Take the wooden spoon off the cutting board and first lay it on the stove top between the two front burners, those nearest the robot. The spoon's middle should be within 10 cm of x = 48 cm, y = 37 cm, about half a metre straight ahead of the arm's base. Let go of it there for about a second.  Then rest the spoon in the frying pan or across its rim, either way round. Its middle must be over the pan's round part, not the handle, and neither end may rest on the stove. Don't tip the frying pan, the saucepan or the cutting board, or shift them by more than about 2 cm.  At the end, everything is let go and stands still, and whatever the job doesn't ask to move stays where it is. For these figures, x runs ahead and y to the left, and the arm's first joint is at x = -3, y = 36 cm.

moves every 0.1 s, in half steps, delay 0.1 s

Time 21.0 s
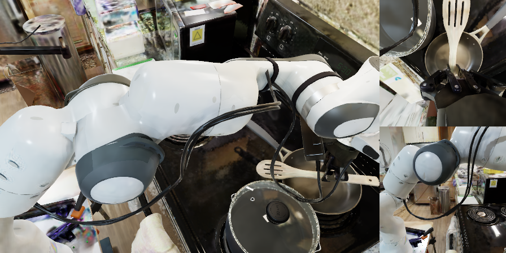C549 R588664344504600498517501599024e469585317

R531514505503494503490
R519504506503494503490
R510498505503494503490
R506494504503492503490
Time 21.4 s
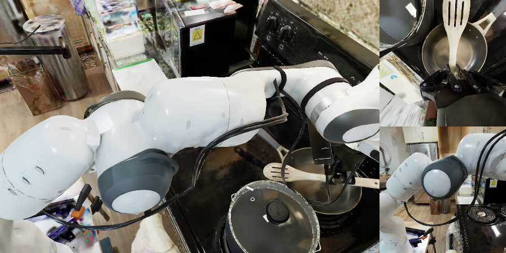C549 R593667344504600498517501598024e473594317

R501494504503492503490
R501496504503494503490
R501498504
R502498506
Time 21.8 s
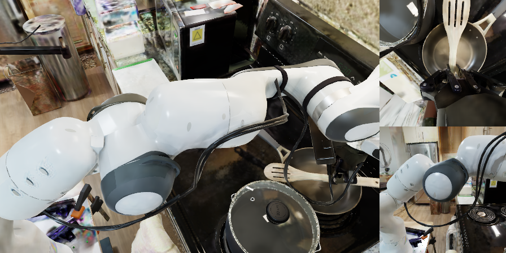C549 R593667344503600498515502599024e474595317

R502498506
R500498506
R498498507
R497500505
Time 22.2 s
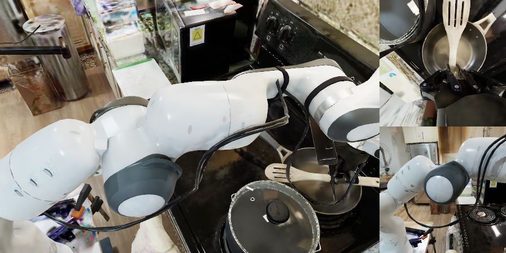C549 R593666344503600499514501599024e474597317

R497500503
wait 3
R491508505
R482518510
R481524513
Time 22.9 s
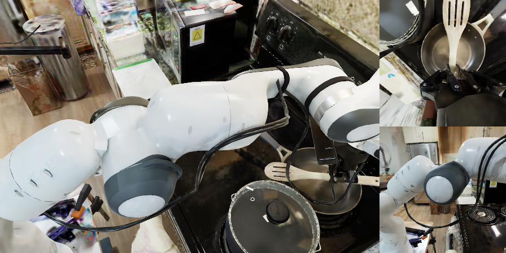C549 R593667345502600500514500599024e474597317

R480522511
R483512506
R486502502
R488494502497502499527
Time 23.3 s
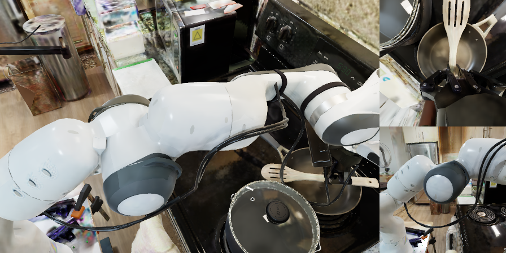C549 R592671347501600500514499599024e474596318

R490494501497502499527
R492494501497502499526
R492496501497502499517
R491498499497502499508
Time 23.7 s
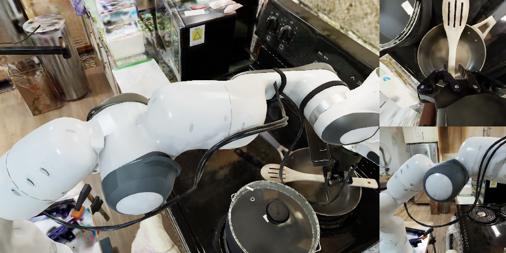C549 R592670347502600500513499599046e474595318

R491504497
R492508496
R496508495
R500506494
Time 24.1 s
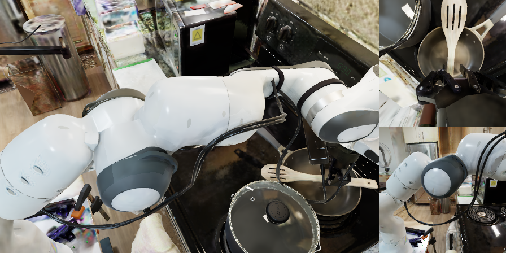C549 R590670347502600500514499599050e472592318

R503502497
hold
hold
R500482500
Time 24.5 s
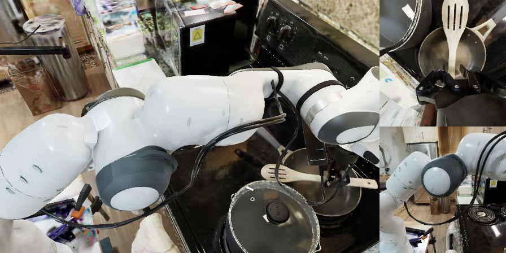C549 R590670347502600500514500599050e472592318

R499468498
R488438496499500498514
R477416493500500500514
R454404488499500503525
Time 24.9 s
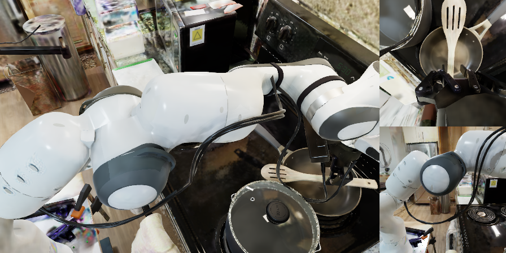C549 R591666347504600500514499599058e471590318

R434400484499500504516
R424414481497500505524
R417430479498500507516
R424450481498500507507
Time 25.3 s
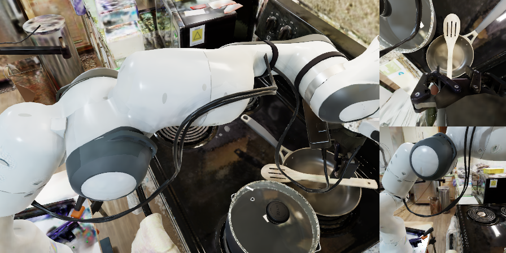C549 R585651346505600500515499599085e465579316

R434466484498500507500
R452482488
R468494494
R480502498
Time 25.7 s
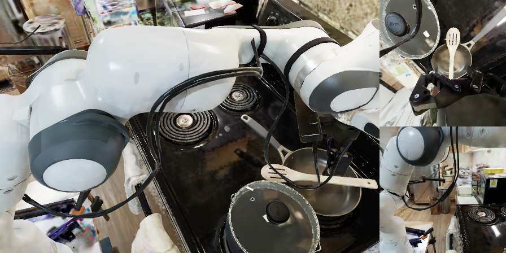C549 R578645343504600500515500599088e459571315

R489504499
R494504502
hold
hold
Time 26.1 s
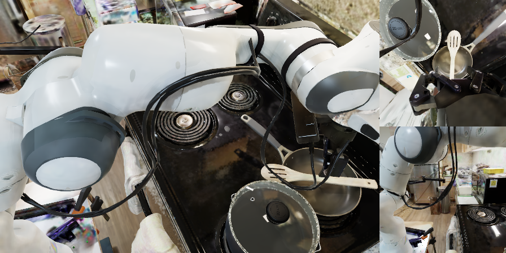C549 R576645343502600499515500599088e458570314

hold
hold
hold
hold
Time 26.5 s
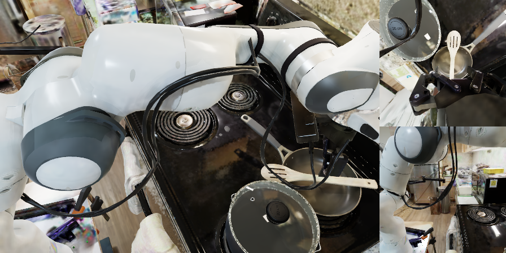C549 R576645343502600499515500599088e458570315

hold
hold
hold
hold
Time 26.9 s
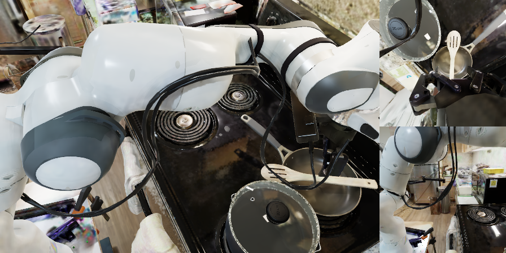C549 R576645343502600499515500599088e458570315

hold
hold
hold
hold
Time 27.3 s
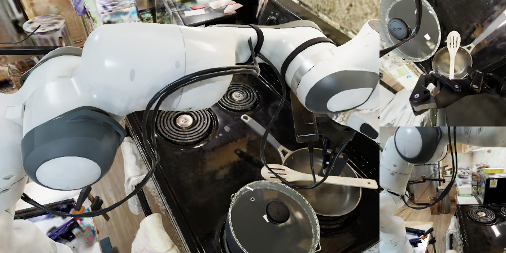C549 R576645343502600499515500599088e458570315

done
